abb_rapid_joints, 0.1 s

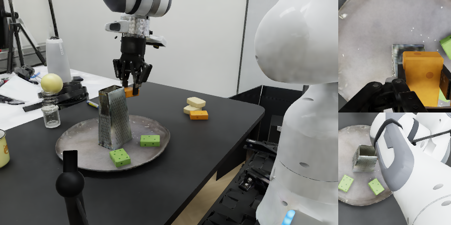R joints -36 18 18 -120 7 134 -116, 544 -150 155, 0 17 -99, -100 -4 -1, 40. Camera -17 438 427, 52 -75 -40, -82 -57 1
MoveAbsJ [-36.4,18.3,18.2,-120.2,7.2,133.6,-116.1], vmax, fine, tool0;
g_MoveTo 40.4;

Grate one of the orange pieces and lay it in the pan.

MoveAbsJ [-35.9,21.6,17.7,-119.2,6.4,135.5,-116.1], vmax, fine, tool0;
g_MoveTo 1.0;
